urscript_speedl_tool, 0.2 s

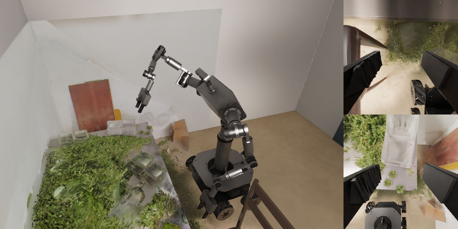R -273 1055 1629, -44 88 -17, -35 0 94, 72. L 228 1611 1050, -33 94 -12, -34 0 94, 72. Base. Camera 1273, 0 56 83, 100 0 0

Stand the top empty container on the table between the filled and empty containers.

speedl(in_tool([0.000, 0.000, 0.000, 0.00, 0.00, 0.00]), a=5) # right
rq_move(1) # right
speedl(in_tool([0.000, 0.000, 0.000, 0.00, 0.00, 0.00]), a=5) # left
rq_move(0) # left
set_base([0.048, 0.003, 0.00])
